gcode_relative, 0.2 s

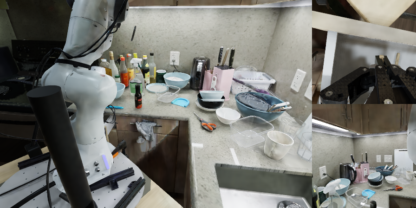R 163 354 -50, -28 0 -96, -70 69 20, 6. Camera -192 -524 544, 64 61 -47, 69 -72 0

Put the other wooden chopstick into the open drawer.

G91 G1 X-10.5 Y15.5 Z-11.6 A3.4 B-2.4 C-2.6 S0.0
